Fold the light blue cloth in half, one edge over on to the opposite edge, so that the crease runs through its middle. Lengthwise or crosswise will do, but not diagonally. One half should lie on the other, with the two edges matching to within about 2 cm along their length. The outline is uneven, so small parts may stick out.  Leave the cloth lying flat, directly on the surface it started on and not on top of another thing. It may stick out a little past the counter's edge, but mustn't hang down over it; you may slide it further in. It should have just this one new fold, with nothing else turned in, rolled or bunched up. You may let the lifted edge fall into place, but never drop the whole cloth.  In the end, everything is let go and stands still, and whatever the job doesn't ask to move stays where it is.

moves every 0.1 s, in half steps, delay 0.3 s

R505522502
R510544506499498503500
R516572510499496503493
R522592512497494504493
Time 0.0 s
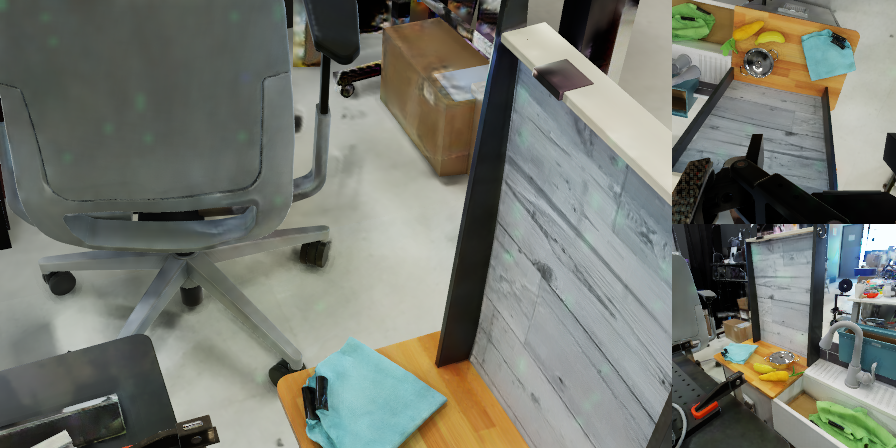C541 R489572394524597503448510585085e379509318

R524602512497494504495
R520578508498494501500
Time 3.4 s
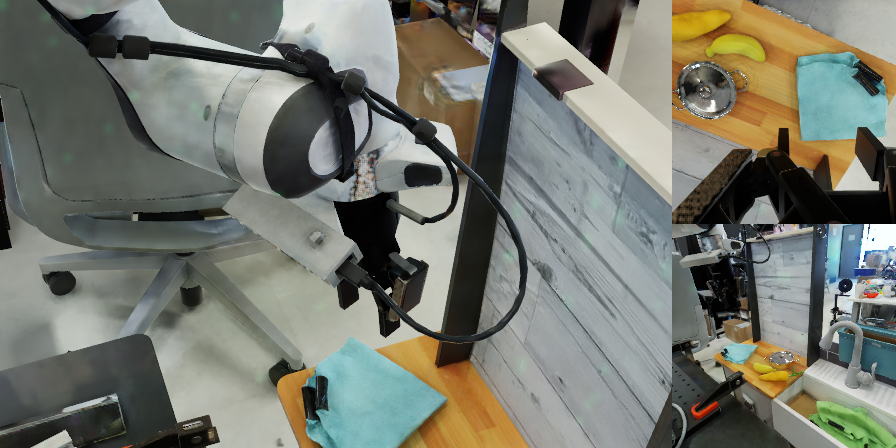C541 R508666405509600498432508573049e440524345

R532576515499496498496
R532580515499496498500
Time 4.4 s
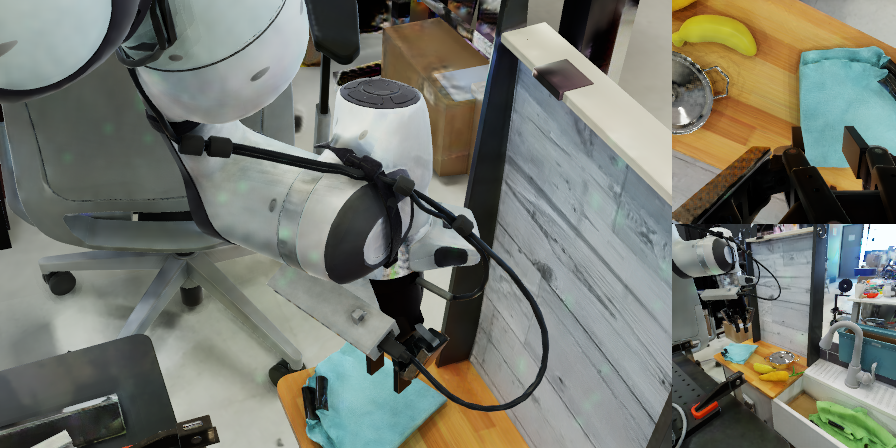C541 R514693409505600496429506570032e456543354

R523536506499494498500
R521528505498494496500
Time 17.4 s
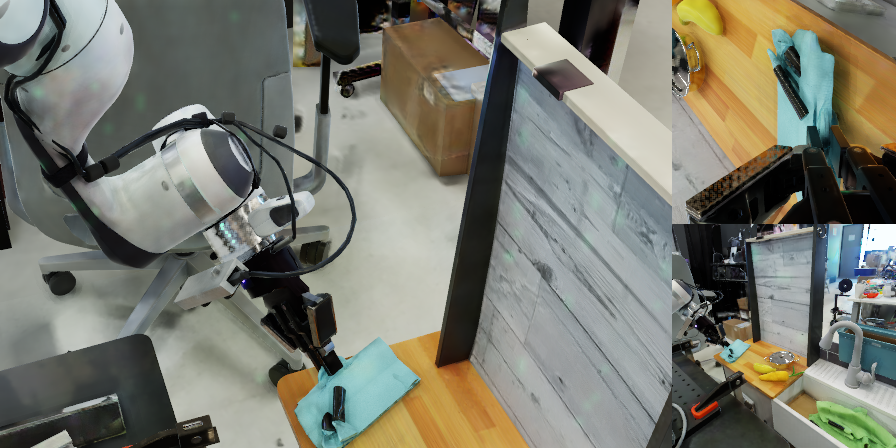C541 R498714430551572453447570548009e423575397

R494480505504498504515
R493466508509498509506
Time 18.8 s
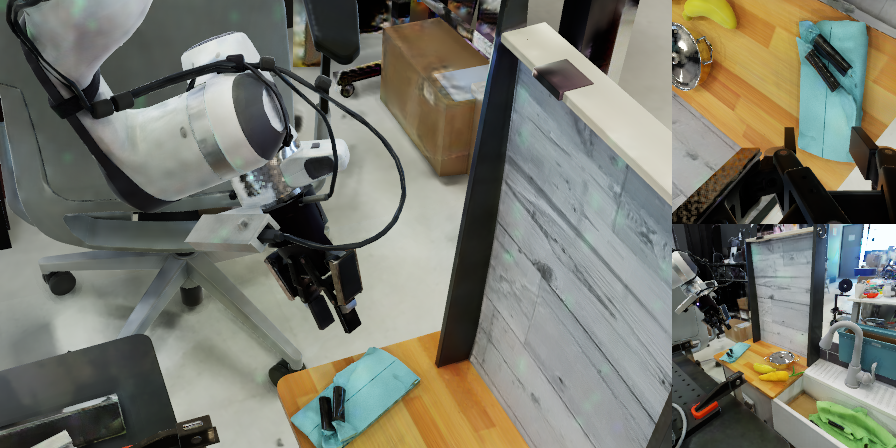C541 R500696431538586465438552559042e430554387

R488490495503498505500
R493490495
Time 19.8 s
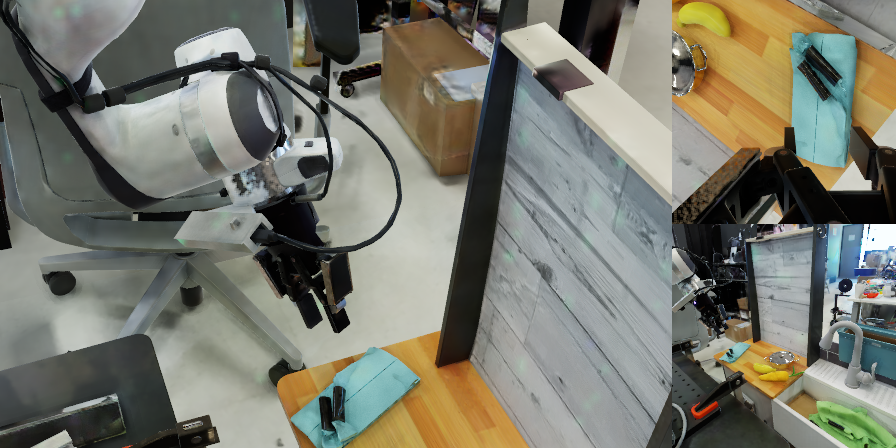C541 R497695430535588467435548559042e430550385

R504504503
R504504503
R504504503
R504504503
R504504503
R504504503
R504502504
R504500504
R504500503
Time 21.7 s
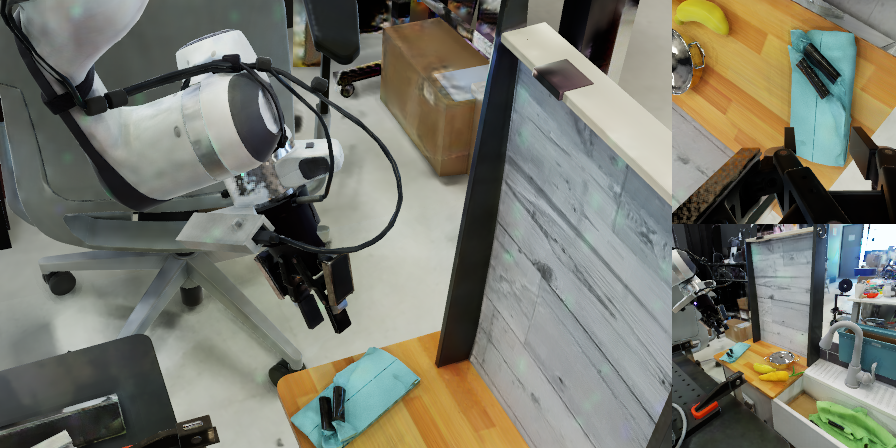C541 R498695430535588467435548559042e430551386

hold
hold
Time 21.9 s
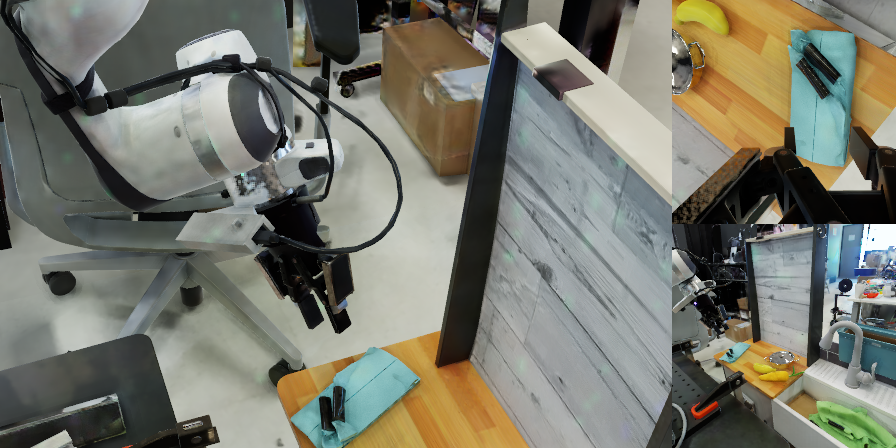C541 R498695430535588467435548559042e430551386

hold
hold
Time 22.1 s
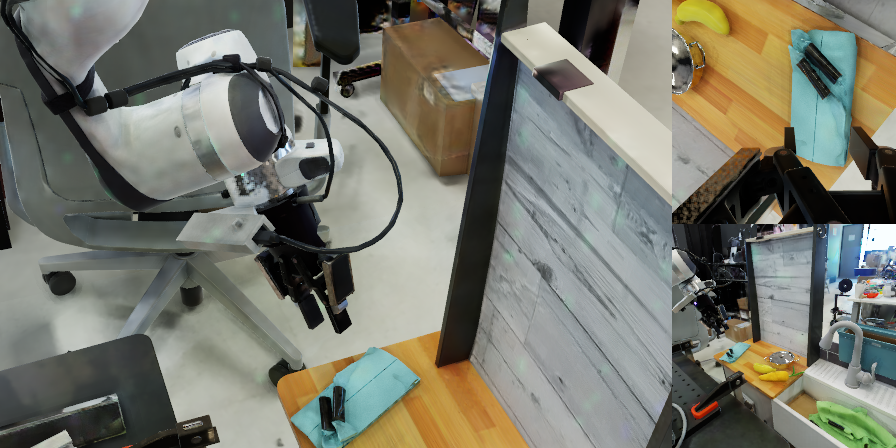C541 R498695430535588467435548559042e430551386

done
